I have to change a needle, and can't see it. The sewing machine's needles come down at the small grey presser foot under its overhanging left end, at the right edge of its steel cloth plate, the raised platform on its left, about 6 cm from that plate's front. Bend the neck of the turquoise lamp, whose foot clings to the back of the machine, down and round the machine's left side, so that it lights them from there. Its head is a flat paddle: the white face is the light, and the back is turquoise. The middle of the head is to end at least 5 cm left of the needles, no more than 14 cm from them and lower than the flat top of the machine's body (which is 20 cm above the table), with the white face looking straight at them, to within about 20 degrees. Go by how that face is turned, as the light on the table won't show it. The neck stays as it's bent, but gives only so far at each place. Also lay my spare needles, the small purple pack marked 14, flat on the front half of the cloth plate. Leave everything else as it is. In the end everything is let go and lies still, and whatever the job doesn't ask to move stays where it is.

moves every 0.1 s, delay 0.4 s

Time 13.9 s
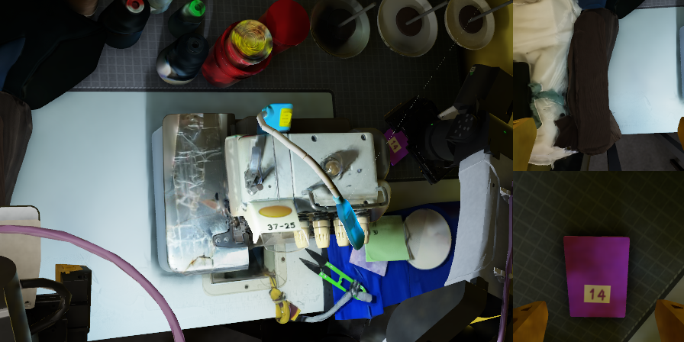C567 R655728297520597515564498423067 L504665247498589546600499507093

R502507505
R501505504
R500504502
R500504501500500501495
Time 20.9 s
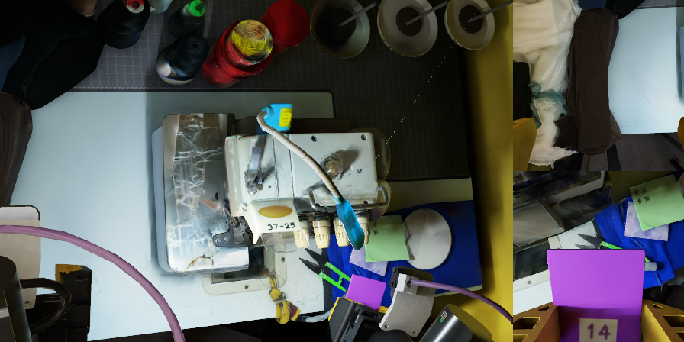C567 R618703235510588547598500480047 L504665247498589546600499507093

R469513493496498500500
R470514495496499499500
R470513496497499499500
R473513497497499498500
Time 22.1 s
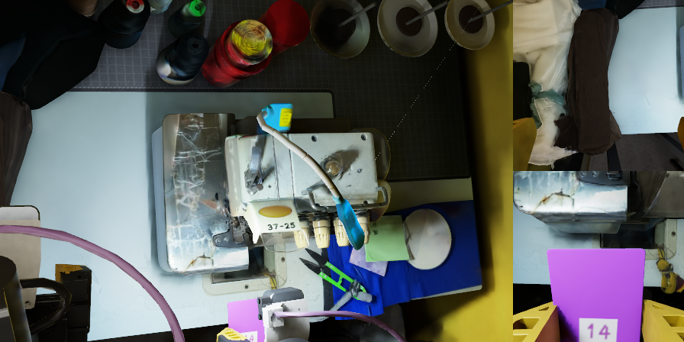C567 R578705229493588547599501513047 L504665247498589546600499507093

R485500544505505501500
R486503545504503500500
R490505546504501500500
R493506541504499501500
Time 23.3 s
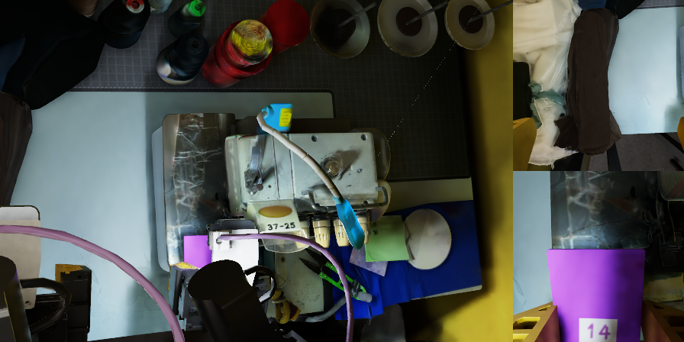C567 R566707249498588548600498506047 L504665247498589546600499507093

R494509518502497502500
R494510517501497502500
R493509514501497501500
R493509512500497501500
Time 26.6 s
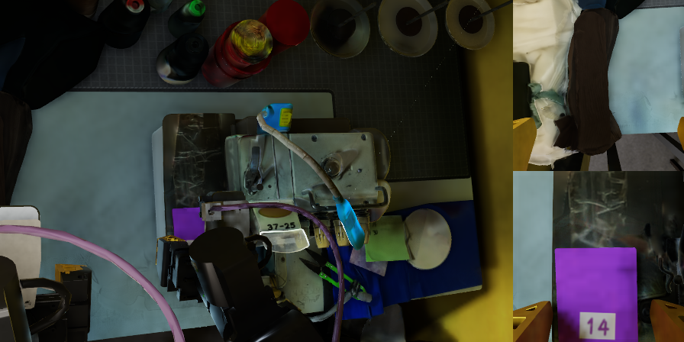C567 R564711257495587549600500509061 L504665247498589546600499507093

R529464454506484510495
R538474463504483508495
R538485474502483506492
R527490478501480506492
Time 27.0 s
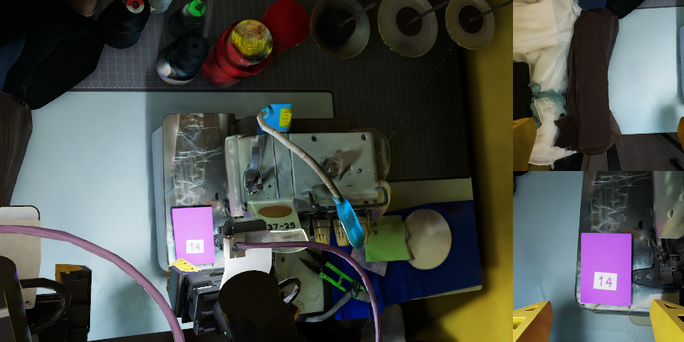C567 R564696249484580558598509516061 L504665247498589546600499507093

R517490481502477507492
R513484484505476509492
R510477488508476510492
R509474491509476510494
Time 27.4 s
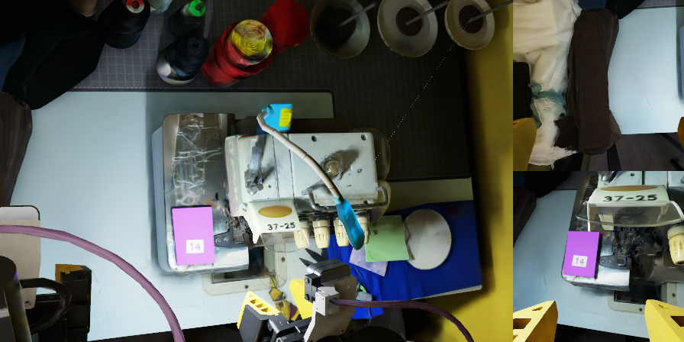C567 R581684242473572564596516522052 L504665247498589546600499507093

R508476494509476510500
R507476495510477511500
R509475500511478512500
R510474505512479513500
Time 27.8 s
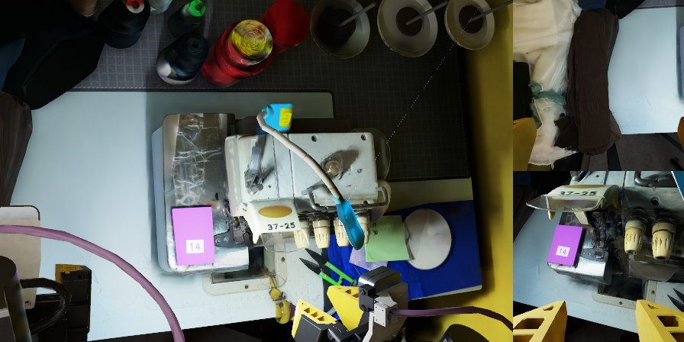C567 R593681240463568563593521531041 L504665247498589546600499507093

R501476503511483511500
R495479509510485512500
R491480512509486512500
R495480518508488512500
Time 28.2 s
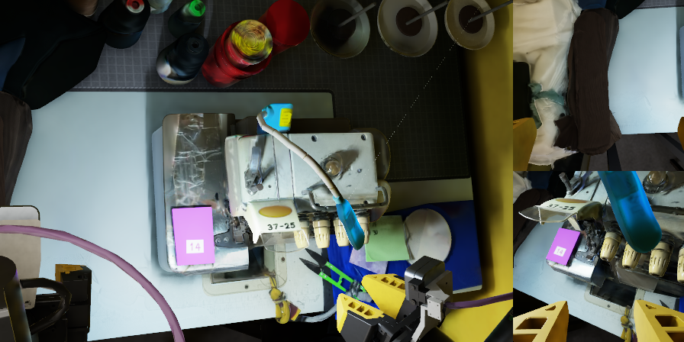C567 R603677244450562560585526545039 L504665247498589546600499507093

R495483517507490512500
R491485508505494511500
R487485506504494510500
R486486506503495510500
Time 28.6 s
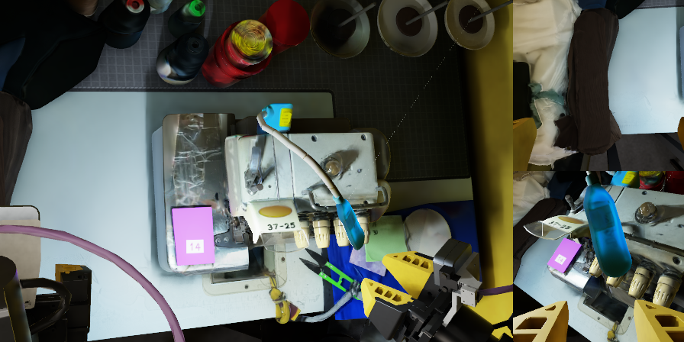C567 R608674249439554558577526558039 L504665247498589546600499507093

R486488508502495511500
R487490507501496511500
R488489507501496510500
R490488508502496509500
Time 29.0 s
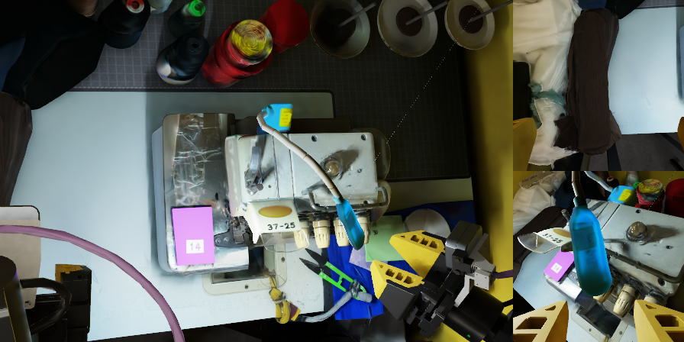C567 R609673254434549557573525564039 L504665247498589546600499507093

R490488508503496509500
R490489506502496508500
R490489503501497508500
R490489501501498507500
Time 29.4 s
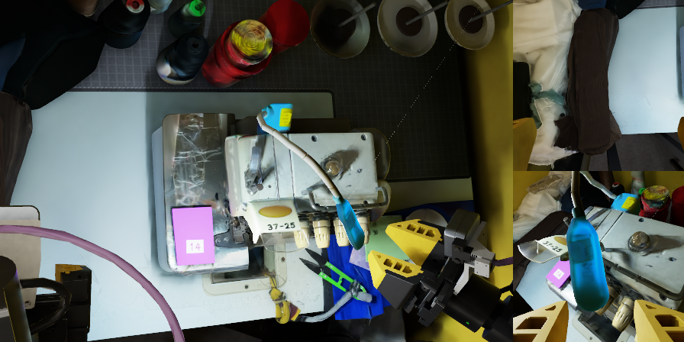C567 R608673257430546555570527566039 L504665247498589546600499507093

R490489499501498507500
R490490499500498507500
R490490499500498507500
R491492498499499507500
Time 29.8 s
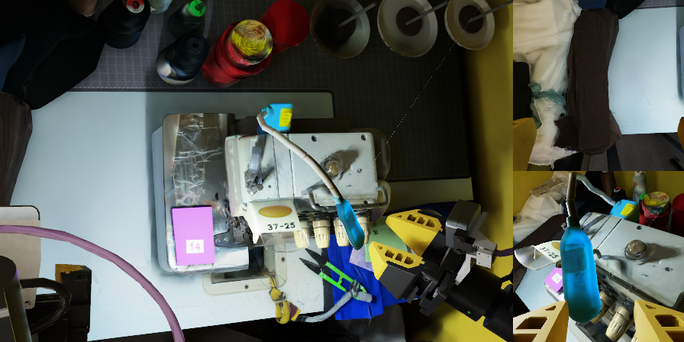C567 R608673259428544554568527568039 L504665247498589546600499507093

R493495497499500505500
R496497498499500503500
R497499498
R498500498
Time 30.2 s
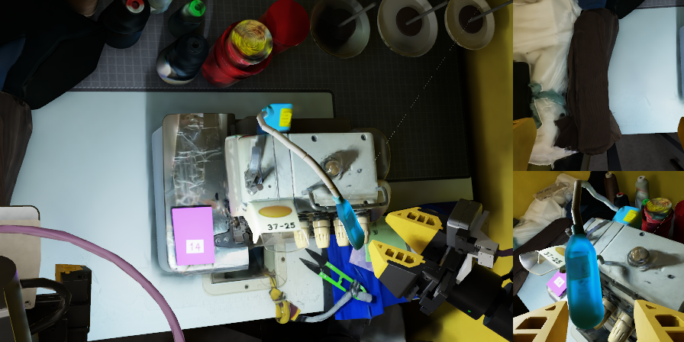C567 R607671260426541554566528570039 L504665247498589546600499507093

hold
hold
hold
R492503503500496502500
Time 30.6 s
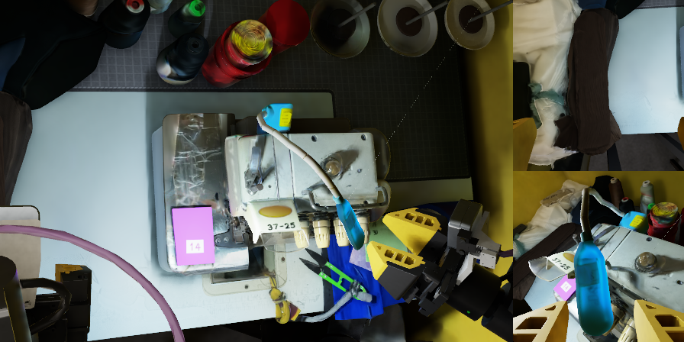C567 R606670259425539553565530570039 L504665247498589546600499507093

R484506507500492503500
R478509510501488505500
R478511512502487506500
R482509511502491504500
R486505509503495501500
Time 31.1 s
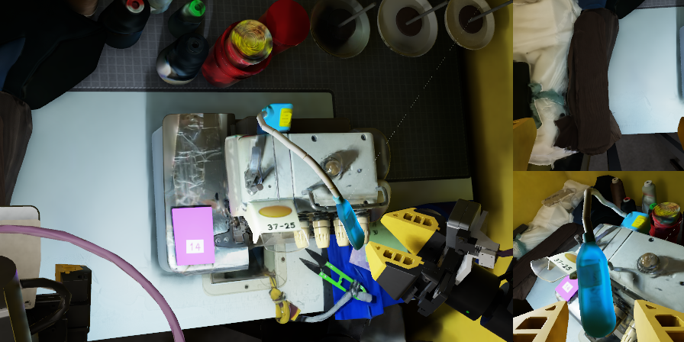C567 R604670259423538552563531571039 L504665247498589546600499507093

R492501506504498500500
R498501505504500499500
R501501504503501499491
R502501503502501499491
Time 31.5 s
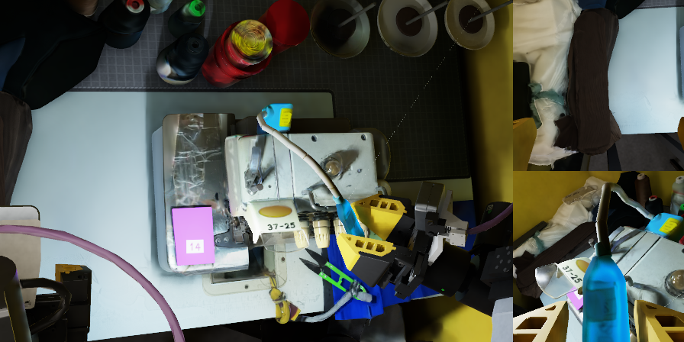C567 R597674262415534541552536577039 L504665247498589546600499507093

R501501502502501499482
R500501500502501500482
R500501499501501500482
R500501500501500500491
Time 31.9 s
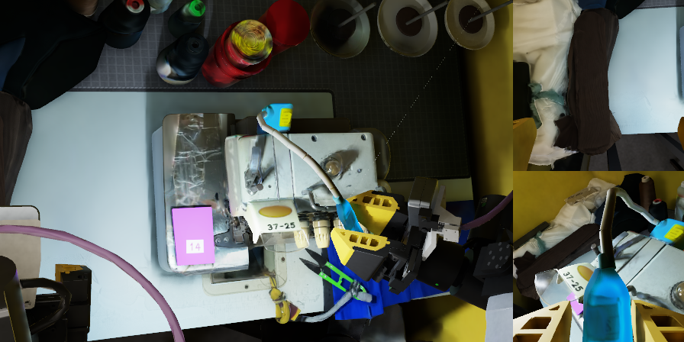C567 R595674263415534540551535579033 L504665247498589546600499507093

R500500500500500500491
R497495496497503494491
R494491493494506488490
R491486491490509484490
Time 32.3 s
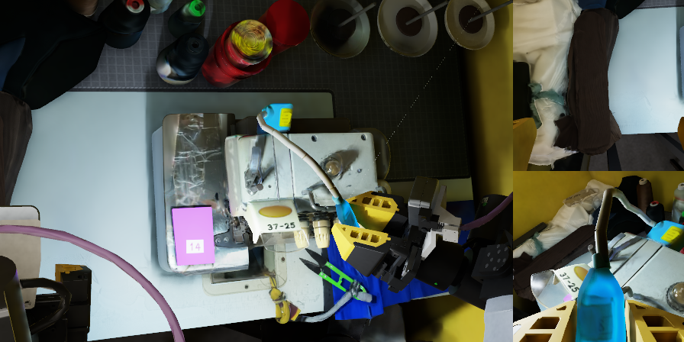C567 R595674264415533541552534579027 L504665247498589546600499507093

R489483490486511482490
R487482490484512484490
R487482490481513485490
R487482491481515485490
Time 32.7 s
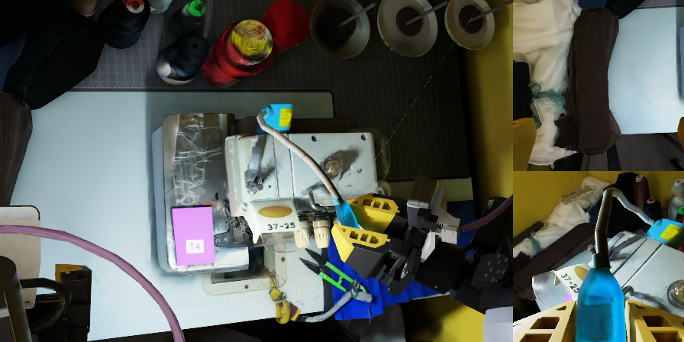C567 R595673263419539544556533576027 L504665247498589546600499507093

R487483491480516485490
R487484490481517484490
R487486489481518484490
R486488487482520484490
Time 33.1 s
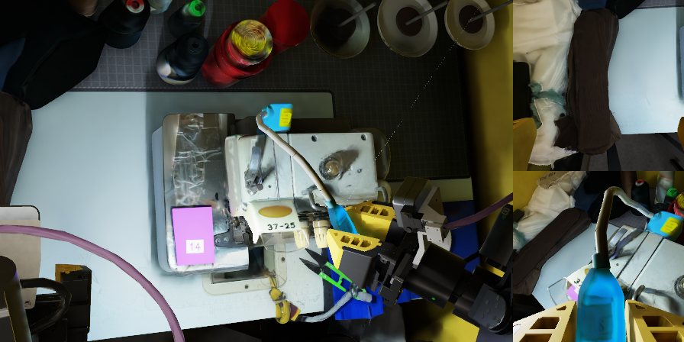C567 R590667261431556546569530566027 L504665247498589546600499507093

R485490486483521484490
R484493486485522484490
R483495488488523484490
R484498489492522484490
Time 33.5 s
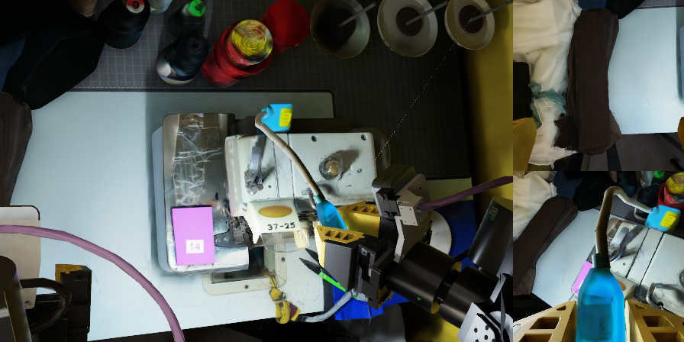C567 R584662261448572545581525553027 L504665247498589546600499507093

R487500491496520485490
R492501493498518487490
R499499496499514491490
R502499497500512492490
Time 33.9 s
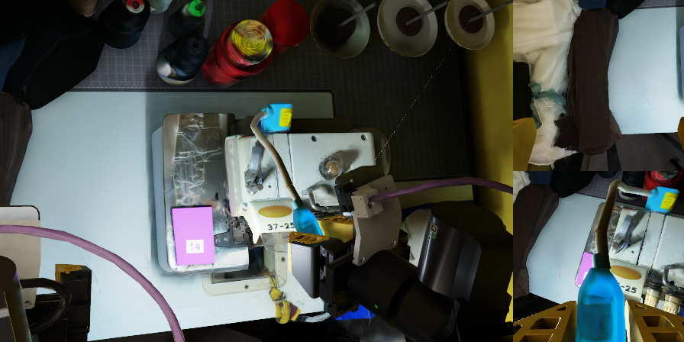C567 R576659258469584544592515536027 L504665247498589546600499507093

R502500497501510492490
R500501497502509491490
R500501497503508491490
R499502497503508491490
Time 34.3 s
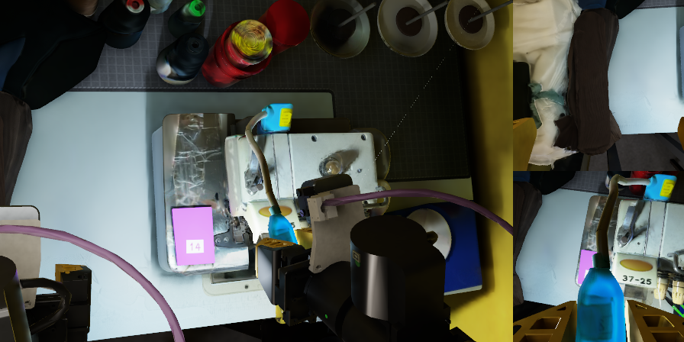C567 R571661256483587546597505525027 L504665247498589546600499507093

R498502497503507492490
R500501498502506493490
R502500498502504495490
R502499499501503497490
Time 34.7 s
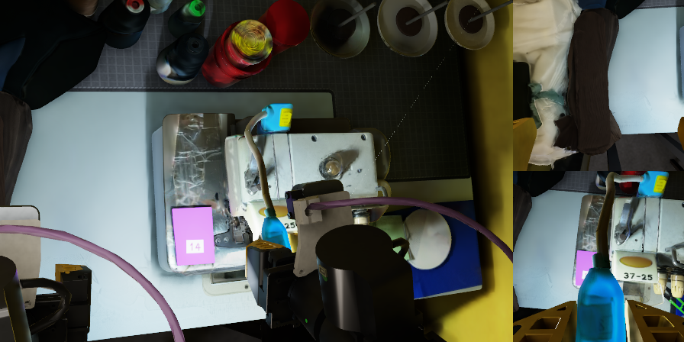C567 R570661255492587548598499519027 L504665247498589546600499507093

R502498499501503497490
R503498499501502497490
R503498499501502497490
R503498500501502498490
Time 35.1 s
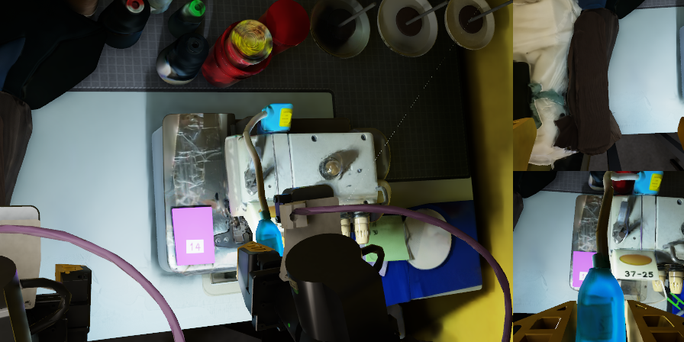C567 R569662255497586550599495515027 L504665247498589546600499507093

R502498500
R503498500
R503498500
R503498500
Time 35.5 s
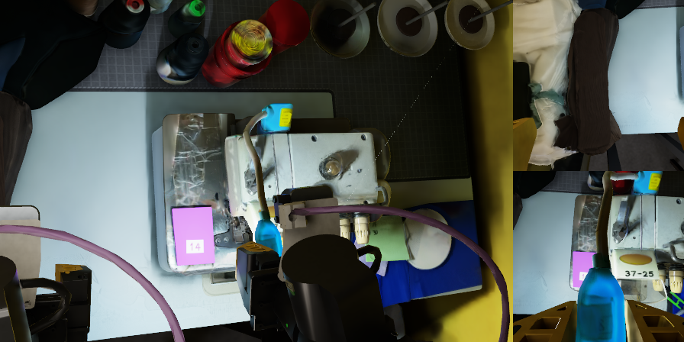C567 R568662255498586550599494514027 L504665247498589546600499507093

R503498500
R503498500
R502498500
R496504498505503493490
R489511496509506488490
R485518494514508484490
R484521495516508485490
R486523496519507488490
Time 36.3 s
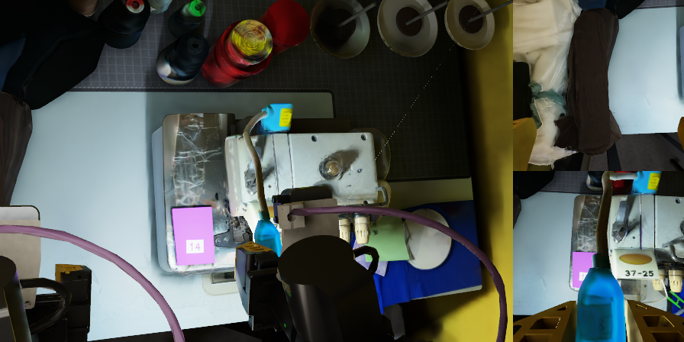C567 R568662255499586551599493513027 L504665247498589546600499507093

R488523498520506490490
R490524499522505491490
R491525500522503491490
R493526502522502491490
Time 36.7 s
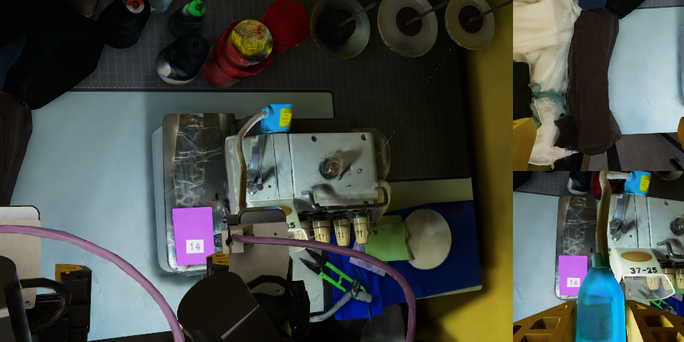C567 R564669252519577560595471507027 L504665247498589546600499507093

R495526503522500492490
R497526504522499492490
R498525505521498493490
R498518505516498495490
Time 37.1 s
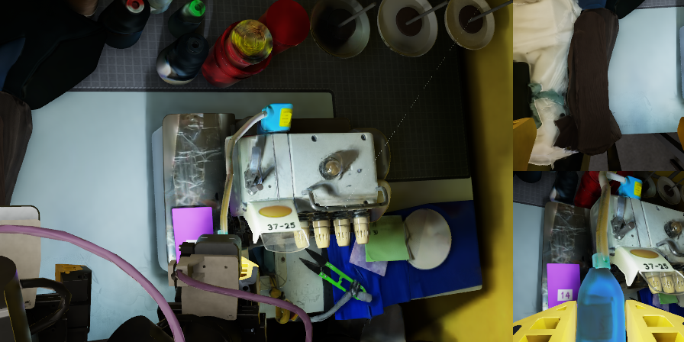C567 R562677251532560573589454499027 L504665247498589546600499507093

R498515505513498495490
R499513505512497496490
R500513505510497495490
R499511505509497496490
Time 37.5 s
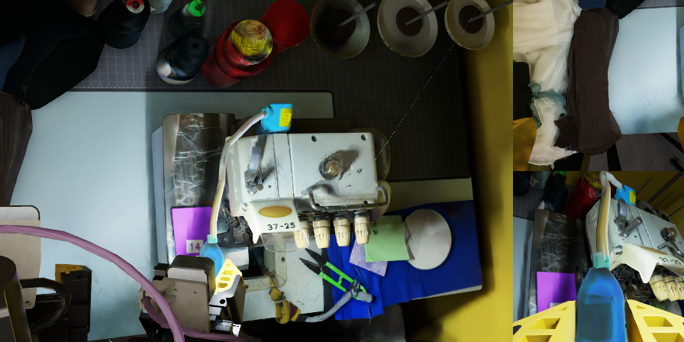C567 R562686250537540584582444491027 L504665247498589546600499507093

R498510505508498496490
R499510505508498496490
R499510505507497496490
R499510505507497496490
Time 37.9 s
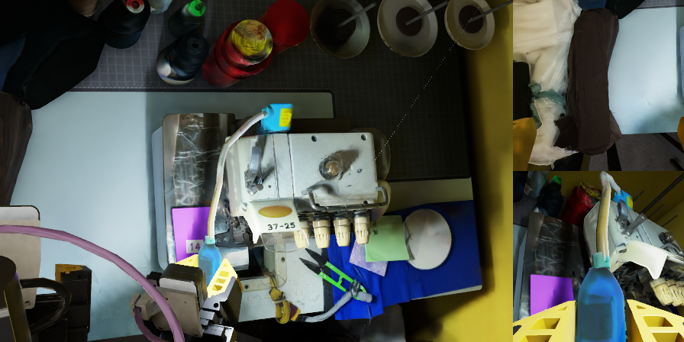C567 R563689251537530588579440487027 L504665247498589546600499507093

R499507505506497498490
R498505504504498499490
R497503504502498501490
R497502503
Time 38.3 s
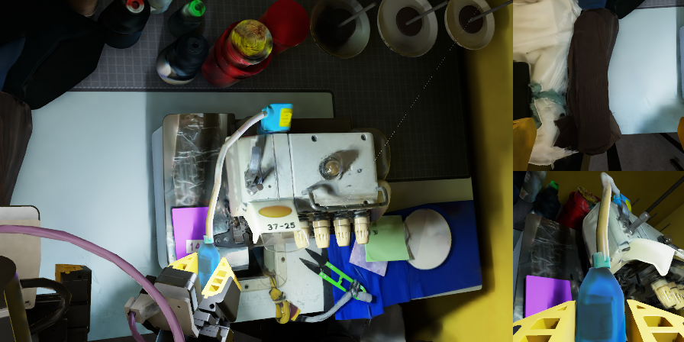C567 R564692251537522590576437484027 L504665247498589546600499507093

R497502503
R497503503
R497502503
R497502503
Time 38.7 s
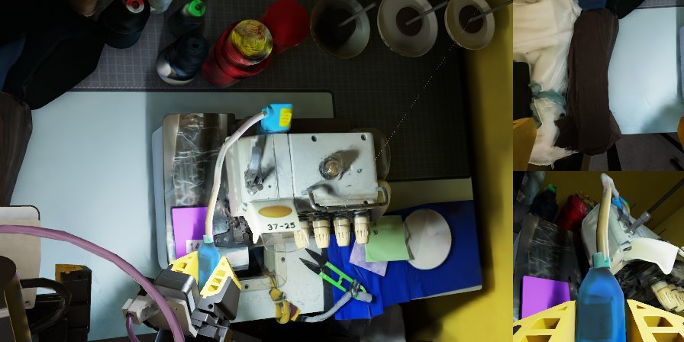C567 R564693252537518591574435483027 L504665247498589546600499507093

R497502503501499503490
R497501503500499503490
R497501502500499503490
R497501502
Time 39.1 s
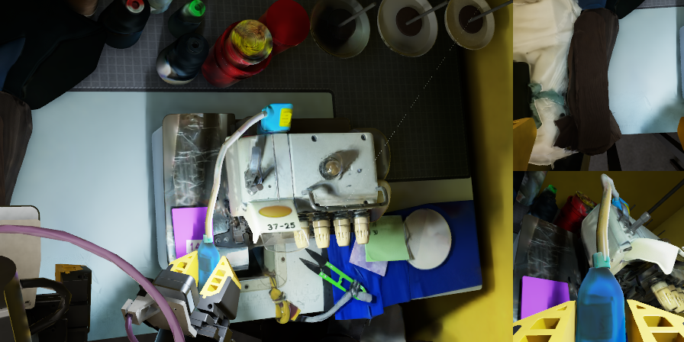C567 R564693252537517592574434483027 L504665247498589546600499507093

R497501502
R497501502
R497500502
R497500502
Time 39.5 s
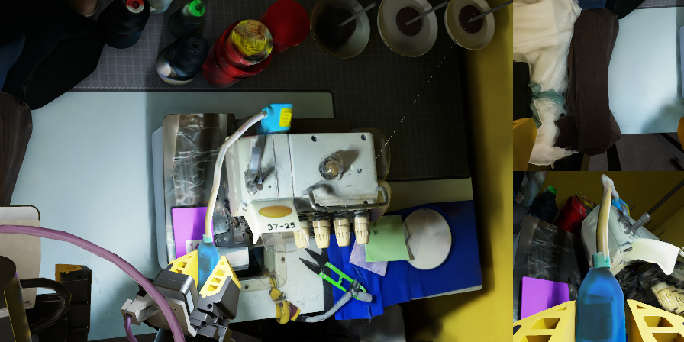C567 R564693252536516592573434482027 L504665247498589546600499507093

R498500501
R498500501
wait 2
R499500500500500500520
R499500500500500500520
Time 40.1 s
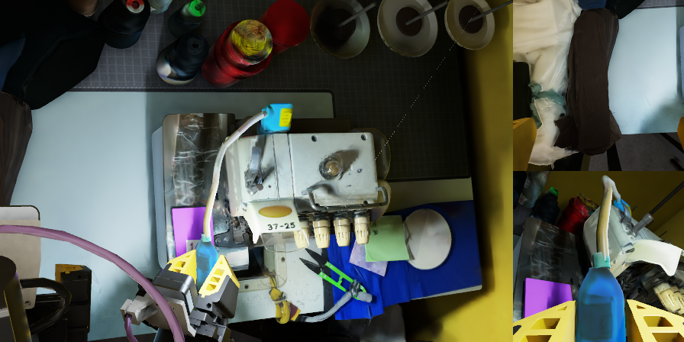C567 R563694252536517592574435483027 L504665247498589546600499507093

R500500500500501500514
R505497499502503498500
R506496499502504497500
R506495499502503498500
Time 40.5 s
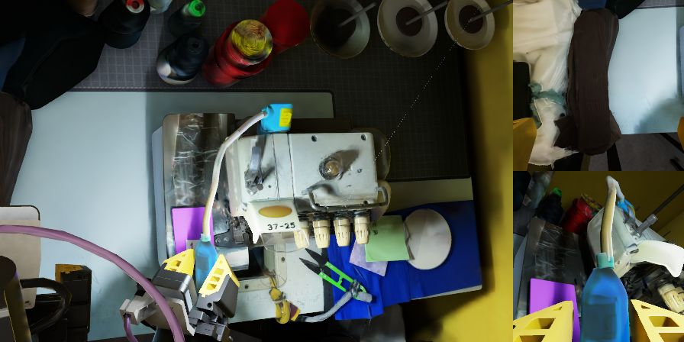C567 R562694252533519592576437485039 L504665247498589546600499507093

R502493491501502498500
R498491484500500499500
R496490479499498500500
R498492478498498500500
R502494480497499499500
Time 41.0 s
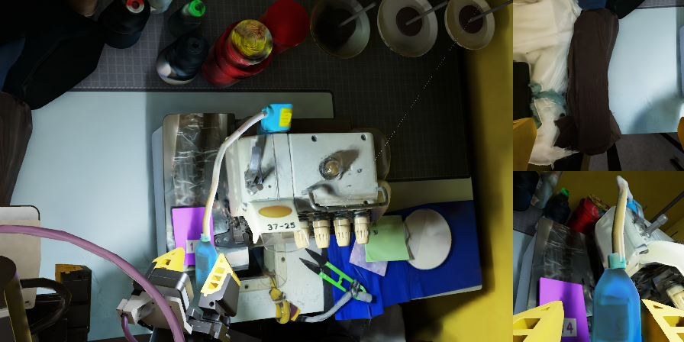C567 R562695253532520593577437487046 L504665247498589546600499507093

R505494483498500499500
R506495485498500499500
R507496486
R506495487498499498500
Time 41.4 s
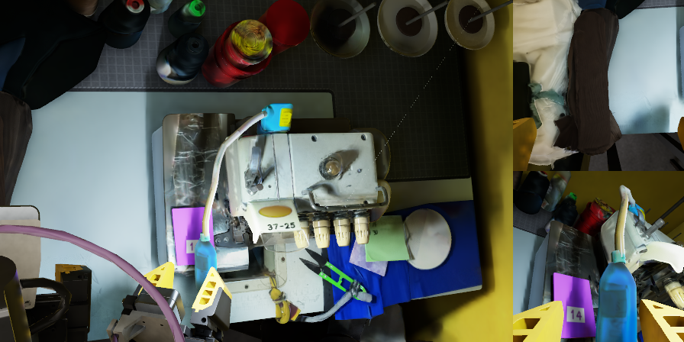C567 R558693248528522593579439490046 L504665247498589546600499507093

R504495488
R504496488498498498500
R504496491
R506498494
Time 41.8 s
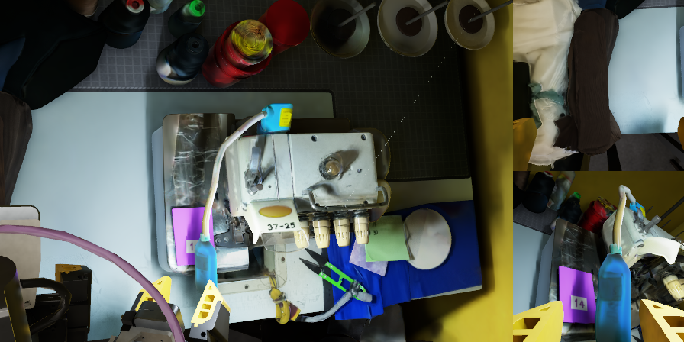C567 R557691244527524593580441492046 L504665247498589546600499507093

R506497496
R505497496
R505497496
R505497496
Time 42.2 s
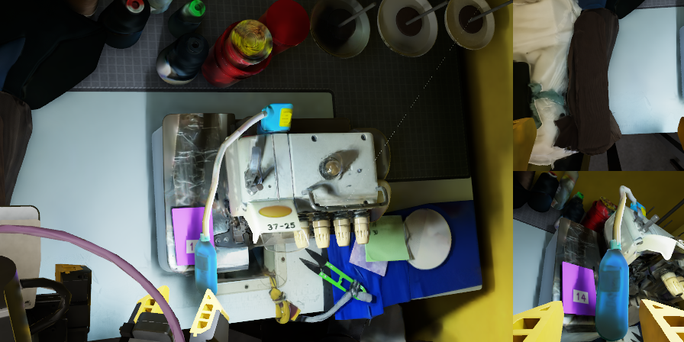C567 R556691242525525594580441494046 L504665247498589546600499507093

R504497497
R503498498
hold
hold
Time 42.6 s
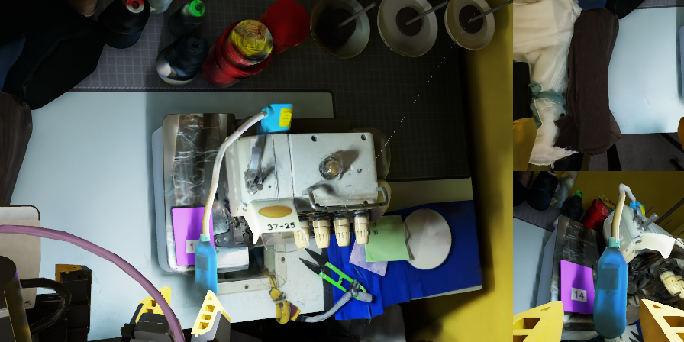C567 R557691242526525593580440494046 L504665247498589546600499507093

hold
hold
hold
hold
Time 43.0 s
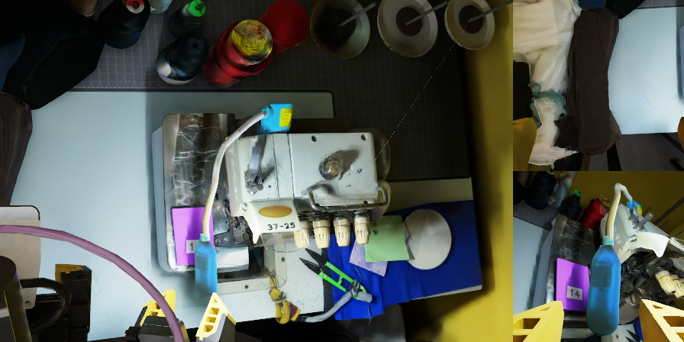C567 R558690241526525593579439495046 L504665247498589546600499507093

hold
hold
hold
hold
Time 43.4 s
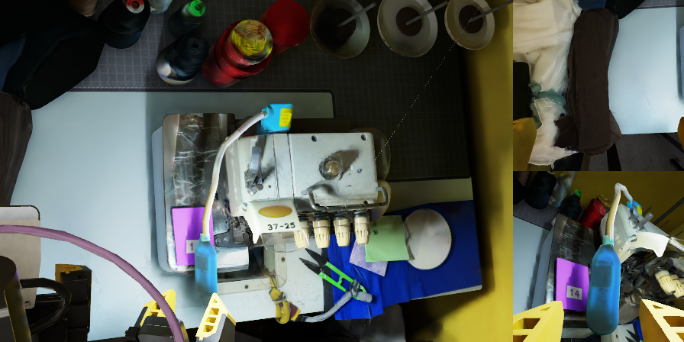C567 R558690241526525593579439495046 L504665247498589546600499507093

hold
hold
hold
hold
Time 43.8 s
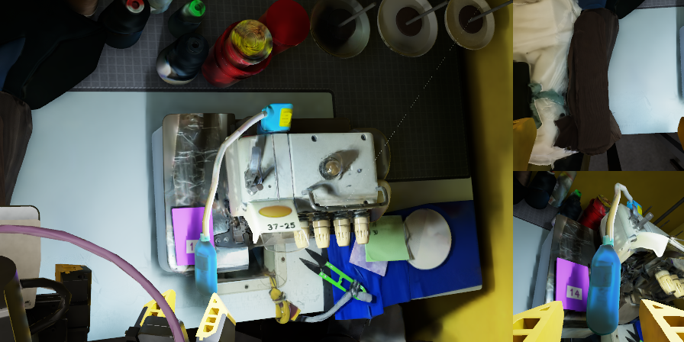C567 R558690241526525593579439495046 L504665247498589546600499507093

done
